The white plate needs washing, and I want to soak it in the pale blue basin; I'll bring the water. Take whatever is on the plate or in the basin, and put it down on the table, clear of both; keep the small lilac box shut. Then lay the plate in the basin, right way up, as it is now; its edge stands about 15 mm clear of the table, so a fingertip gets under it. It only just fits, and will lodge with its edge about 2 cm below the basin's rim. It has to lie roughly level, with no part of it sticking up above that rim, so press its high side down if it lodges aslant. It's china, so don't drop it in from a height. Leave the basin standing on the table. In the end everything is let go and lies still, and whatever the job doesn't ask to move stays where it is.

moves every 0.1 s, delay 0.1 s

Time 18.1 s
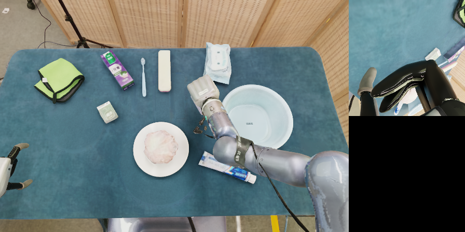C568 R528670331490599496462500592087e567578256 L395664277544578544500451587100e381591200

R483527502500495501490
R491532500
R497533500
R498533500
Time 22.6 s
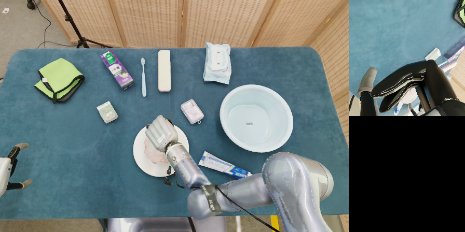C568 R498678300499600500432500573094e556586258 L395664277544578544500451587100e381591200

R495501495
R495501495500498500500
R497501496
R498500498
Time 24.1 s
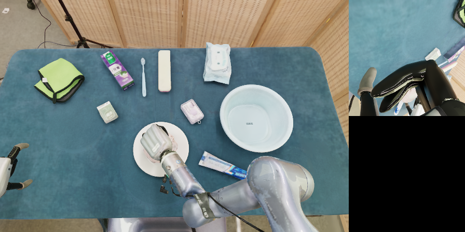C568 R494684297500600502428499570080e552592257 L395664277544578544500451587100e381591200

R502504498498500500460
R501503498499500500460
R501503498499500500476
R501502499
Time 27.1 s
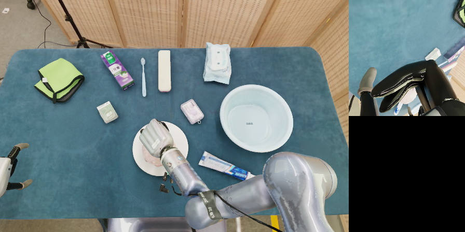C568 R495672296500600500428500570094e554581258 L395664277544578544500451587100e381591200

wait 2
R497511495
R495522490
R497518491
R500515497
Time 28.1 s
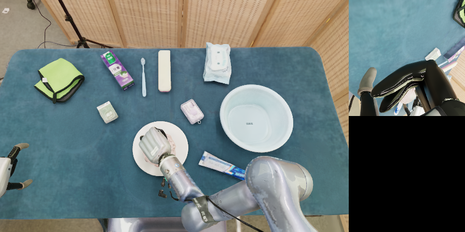C568 R493683293499600500428500570094e551591257 L395664277544578544500451587100e381591200

R501511498
R502512497
R503515495
R504517493497500498500
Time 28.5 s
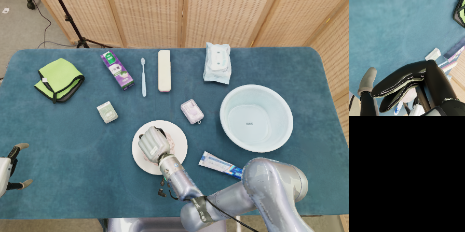C568 R492684295498600503428497570095e551594257 L395664277544578544500451587100e381591200

R505520492497500498500
R500500500500500500500
hold
R502502498
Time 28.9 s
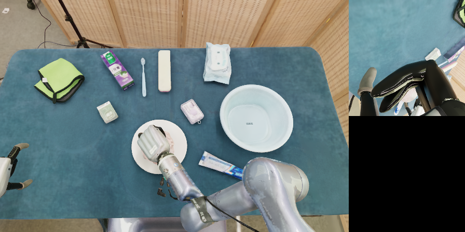C568 R492682296498600505428495570096e551593257 L395664277544578544500451587100e381591200

R501498498
hold
hold
hold
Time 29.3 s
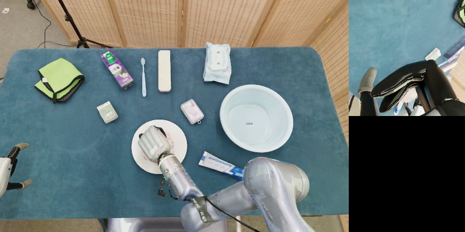C568 R492683295498600504428496570096e551593257 L395664277544578544500451587100e381591200

R500502500
R500503500498500499500
R500503500498500499495
R500501500499500500495
R500500500500500500495
R500500500500500500495
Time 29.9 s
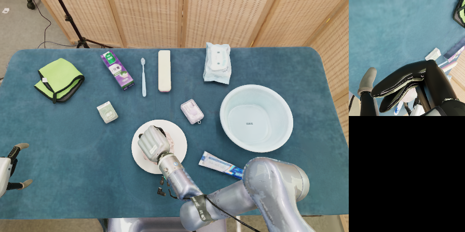C568 R492683295499600502428498570095e550593257 L395664277544578544500451587100e381591200

R500500500500500500495
R501501500500500500495
R501501500500500500495
R501501500500500500495
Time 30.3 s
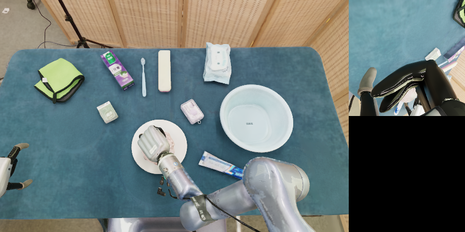C568 R492683295499600502428498569086e550593257 L395664277544578544500451587100e381591200

R501501500500500500495
R501501500500500500495
R501500500500500500495
R500500500500500500495
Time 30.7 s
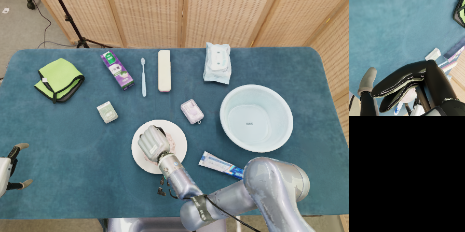C568 R492683295499600502428497569077e551593257 L395664277544578544500451587100e381591200

R500500500500500500495
R500500500500500500495
R500500500500500500495
R500500500500500500495
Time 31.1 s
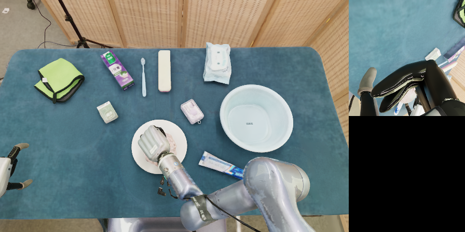C568 R492683295499600502428497569068e551593257 L395664277544578544500451587100e381591200

R500500500500500500495
R500500500500500500495
R500500500500500500495
R500500500500500500495
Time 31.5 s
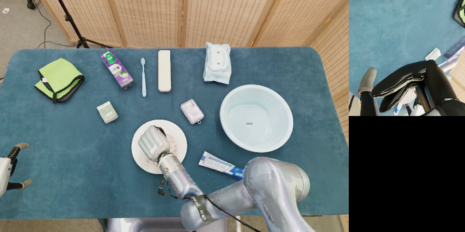C568 R492683295499600502428498570058e551593257 L395664277544578544500451587100e381591200

R500500500500500500495
R500500500500500500495
R500500500500500500495
R500500500500500500495
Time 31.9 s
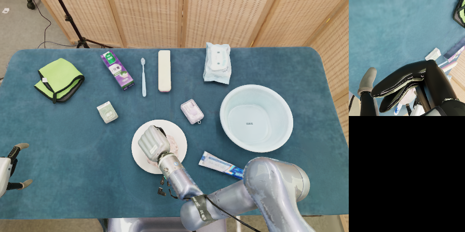C568 R492683295499600502428498570049e551593257 L395664277544578544500451587100e381591200

R500500500500500500495
R500500500500500500495
R500500500500500500495
R500500500500500500495
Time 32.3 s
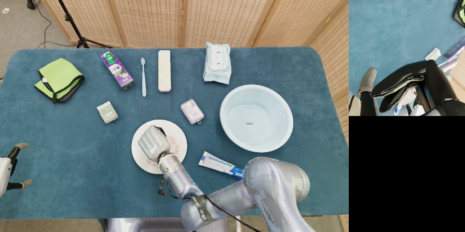C568 R492683295499600502428498570041e551593257 L395664277544578544500451587100e381591200

R500500500500500500495
R500500500500500500495
R500500500500500500495
R500500500500500500495
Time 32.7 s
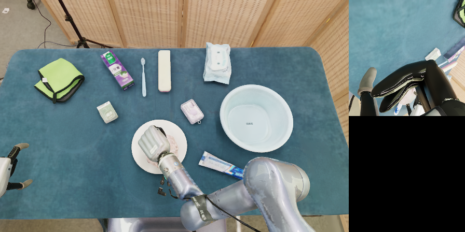C568 R492683295499600502428498570039e551593257 L395664277544578544500451587100e381591200

R500500500500500500507
hold
hold
hold
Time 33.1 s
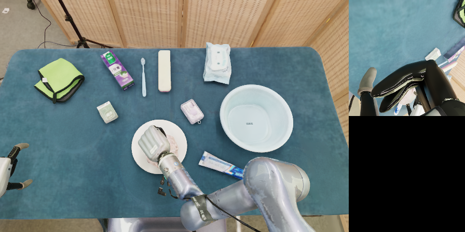C568 R492683295499600502428498570039e551592257 L395664277544578544500451587100e381591200

R499496500
R500492500
R499485501
R499480501
R498478502
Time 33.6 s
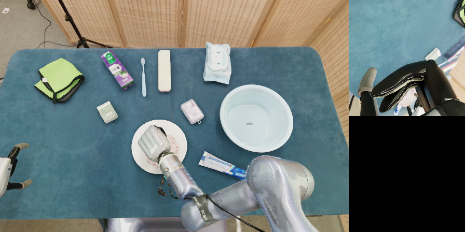C568 R493680295499600501428498570039e551589258 L395664277544578544500451587100e381591200

R499478502
R499486502
R499494502
R499498501
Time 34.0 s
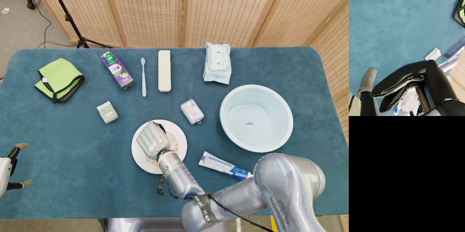C568 R493674295499600502428498570039e552584258 L395664277544578544500451587100e381591200

R499498501
R499498501
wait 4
R488500493500495500500
R477500486500489500500
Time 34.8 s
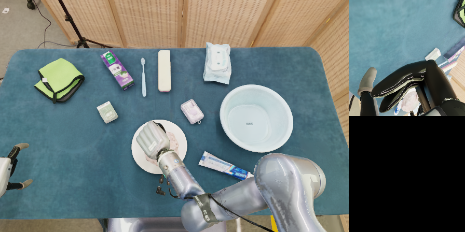C568 R492673295499600502428498569039e551584258 L395664277544578544500451587100e381591200

R471500483500487500500
R472500484500487500500
R472500484500487500500
R473500484500487500500
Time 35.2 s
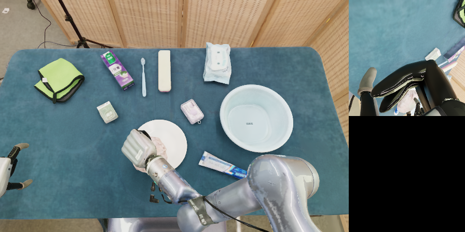C568 R481673289498600502416498555039e549583258 L395664277544578544500451587100e381591200

R472500484500487500500
R472500484500487500500
R472500483500486500500
R472500483500486500500
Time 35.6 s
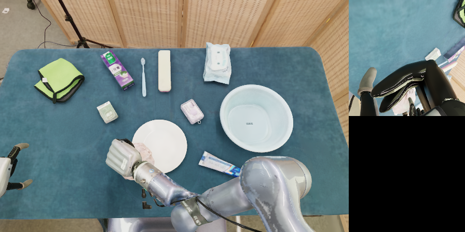C568 R469673282498600502407498538039e545583257 L395664277544578544500451587100e381591200

R472499483500487500500
R472499483500487500500
R472501484500487500500
R473503484500487500500
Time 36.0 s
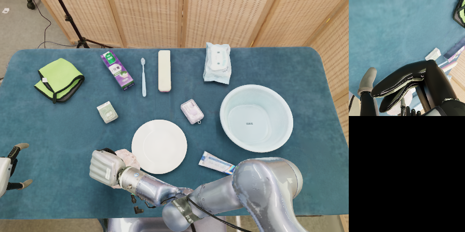C568 R458672275498600501402497520039e542583257 L395664277544578544500451587100e381591200

R474508483500487500500
R475512484500488499500
R483521488499491499500
R489527492500494500500
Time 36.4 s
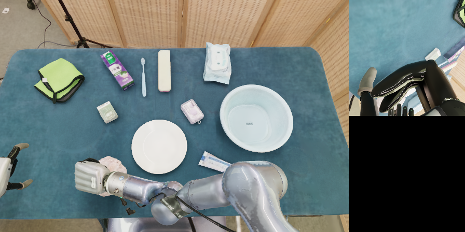C568 R447676269498600501400498502039e539589256 L395664277544578544500451587100e381591200

R496525496
R499518497
R500509500499500500529
R501504500499500500529
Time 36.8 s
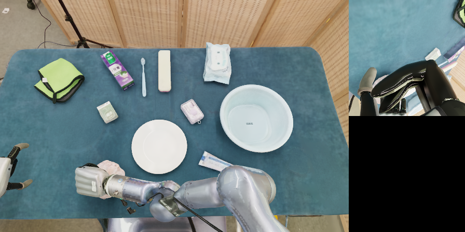C568 R445684268498600501400498498042e539598255 L395664277544578544500451587100e381591200

R501501500500501500515
R501502499500501500506
R501502499
R501502500
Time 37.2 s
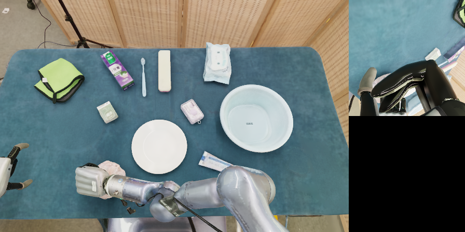C568 R445684268497600501400497499057e539598255 L395664277544578544500451587100e381591200

hold
R501490500
R501479500
R499465502
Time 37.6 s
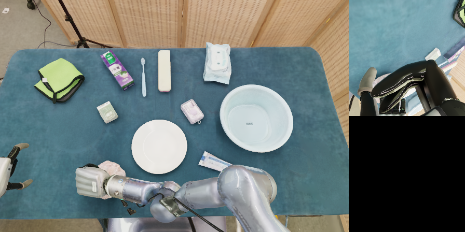C568 R445682267498600500400498499057e539595255 L395664277544578544500451587100e381591200

R499458502
R499473503
R499490503
hold
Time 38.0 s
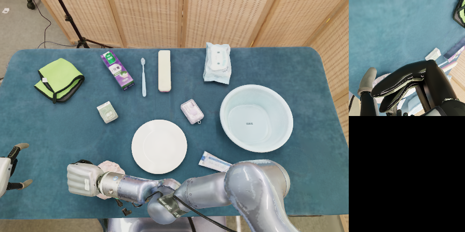C568 R445670268497600501400497499057e540585256 L395664277544578544500451587100e381591200

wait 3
R513499503498503503500
R527499506497506507500
R534499510497508509496
R534500510497508509500
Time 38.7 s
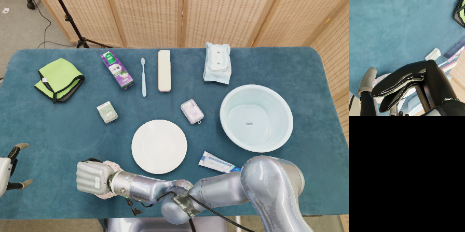C568 R452670269491600498400491504057e548587257 L395664277544578544500451587100e381591200

R535501509496508508500
R535503509496508508500
R534504509497508509494
R535505509497508509495
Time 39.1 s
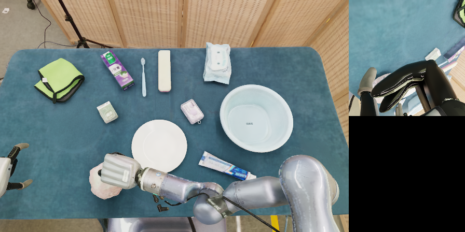C568 R466671272478597493403480516056e566595255 L395664277544578544500451587100e381591200

R534506508497507509495
R534507508498507508500
R534509509498508508500
R534509508498508508500
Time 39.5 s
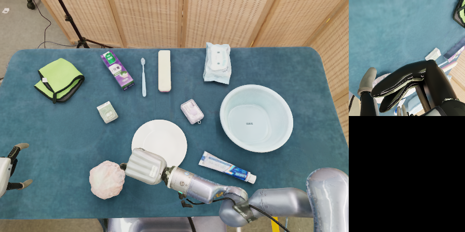C568 R480673275465593491409469528049e580603249 L395664277544578544500451587100e381591200

R533510507498507508494
R532511506497507508494
R532512507497507508495
R531513506497508508500
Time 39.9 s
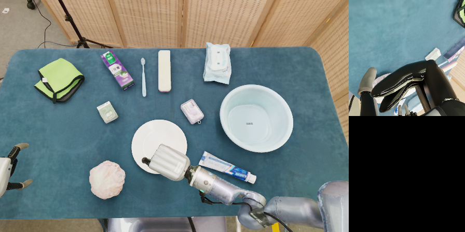C568 R494677279453588491417460540042e587608243 L395664277544578544500451587100e381591200

R528513505498507507500e509519483
R522511503498505507500
R518509503499504505500
R510505501500502503500
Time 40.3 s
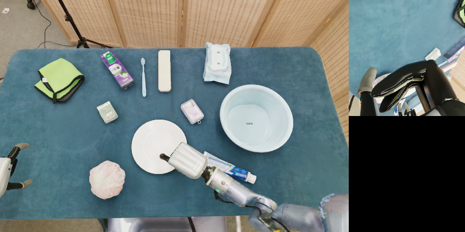C568 R504682281444582492426454549040e591614237 L395664277544578544500451587100e381591200

R508504501499502503494
R508504501499502503494
R509505501499502502500
R507504500499502502500
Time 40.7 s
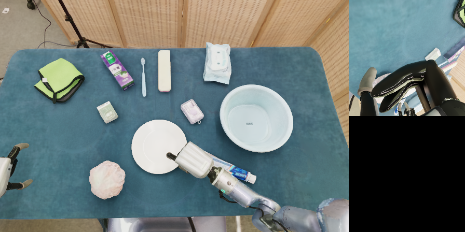C568 R508684282440580493429452551033e591616235 L395664277544578544500451587100e381591200

R506504501
R505503500500501502500
R506503500500502502500
R506503500
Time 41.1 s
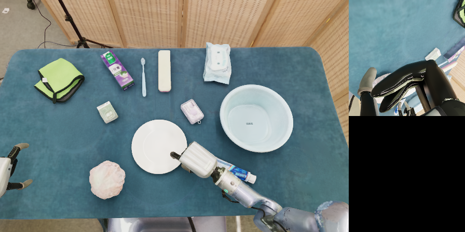C568 R511686282438578494432450554033e591618234 L395664277544578544500451587100e381591200

R504502500499501501500
hold
hold
hold
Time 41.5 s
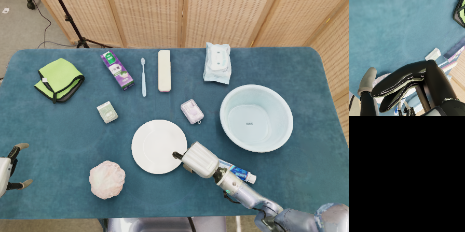C568 R512686282437578494433450555033e591620233 L395664277544578544500451587100e381591200

hold
R499509500
R499517500
R497515500
R497510501
R495505503
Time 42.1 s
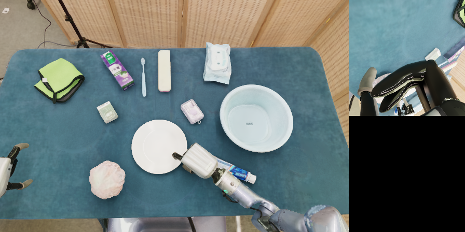C568 R512692283437578494433450556033e588624232 L395664277544578544500451587100e381591200

R492501505
R491500507
R491500508
R494500504500500500470
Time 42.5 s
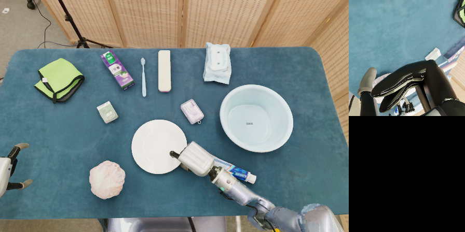C568 R509693285437578494433450555033e585625232 L395664277544578544500451587100e381591200

R498499502500500501470
R499499502
R500502500
hold
